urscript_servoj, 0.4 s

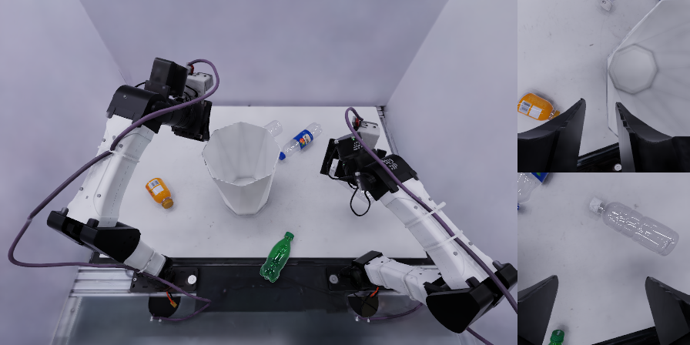R joints 27 65 67 -55 30 33, 269 -246 236, 69 -22 -69, -30 -96 1, 93. L joints -21 92 113 -73 3 -3, 333 168 325, 56 -26 -78, -35 -94 6, 35. Camera -111 9 854, 51 0 -86, 0 -100 0
servoj([0.4651, 1.1415, 1.1741, -0.9661, 0.5286, 0.5803]) # right
rq_move(0) # right
servoj([-0.3699, 1.6005, 1.9649, -1.2656, 0.0531, -0.0471]) # left
rq_move(160) # left

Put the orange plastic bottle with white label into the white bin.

servoj([-0.3404, 1.2939, 1.5077, -1.0350, -0.2377, -0.1851]) # left
rq_move(143) # left
